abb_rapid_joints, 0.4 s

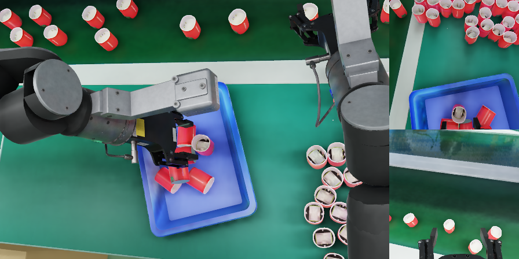R joints -8 13 2 -125 10 61 6, 470 -206 141, 81 16 -57, 18 -98 -2, 70. L joints -76 38 101 -119 -75 58 4, 297 -1 72, 6 -34 -94, -98 -17 0, 45. Camera 158 -199 707, 23 27 -93, 9 -96 -26
T_ROB_R: MoveAbsJ [-7.7,12.8,1.8,-125.0,10.3,60.5,6.3], vmax, fine, tool0;
T_ROB_R: g_MoveTo 70.4;
T_ROB_L: MoveAbsJ [-76.4,38.4,101.0,-118.5,-75.4,57.5,4.3], vmax, fine, tool0;
T_ROB_L: g_MoveTo 45.2;

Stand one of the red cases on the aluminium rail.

T_ROB_L: MoveAbsJ [-74.6,33.6,106.3,-112.8,-73.4,52.4,5.6], vmax, fine, tool0;
T_ROB_L: g_MoveTo 44.2;
